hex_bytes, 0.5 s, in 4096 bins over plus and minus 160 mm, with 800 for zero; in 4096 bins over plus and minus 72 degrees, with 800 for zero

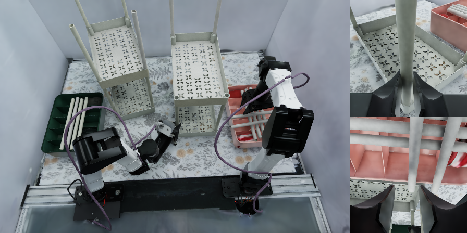R 285 791 484, 1 100 2, 15 2 -99, 34. L -8 811 424, 54 -6 84, 84 0 -54, 15. Camera 929, -2 87 49, 100 2 0

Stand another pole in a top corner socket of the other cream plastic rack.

8007F17FB80480B8059D9800800800800800800FFF
